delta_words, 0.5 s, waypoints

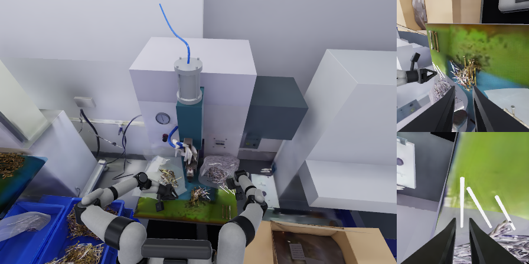R 224 1188 634, -7 97 25, -98 -1 -22, 17. L -134 1049 489, 67 74 -6, -74 67 6, 22. Camera 1201, 0 72 69, 100 0 0

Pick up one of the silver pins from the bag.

R away 2 tipaway 0 close 1 L right 0 close 1
